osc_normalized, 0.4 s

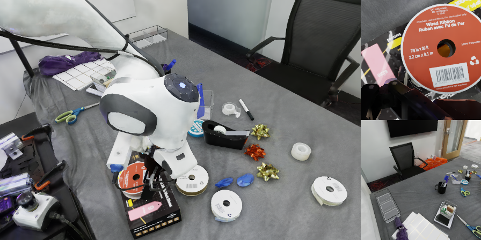R 380 -350 67, -22 23 -95, 67 74 3, 88. Camera 264 -724 629, 40 63 -67, 82 -57 -6

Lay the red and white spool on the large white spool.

[-0.067, 0.062, -0.008, 0.003, 0.004, 0.004, -0.84]
